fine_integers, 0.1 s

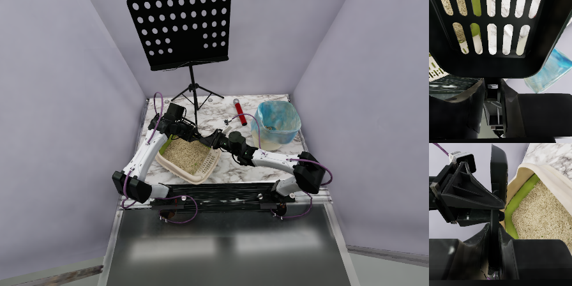R 247 90 254, 59 80 -10, 38 -39 -84, 12. L 272 126 249, 37 -37 -85, 72 -47 52, 23. Camera -156 27 961, 47 1 -88, -2 -100 -2
24705,8958,25401,-17573,551,-8972,1159,27228,12553,24859,23096,12101,2220,2282

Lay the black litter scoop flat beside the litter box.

24686,8943,25379,-17572,551,-8972,4166,27229,12553,24859,23101,12100,2224,0
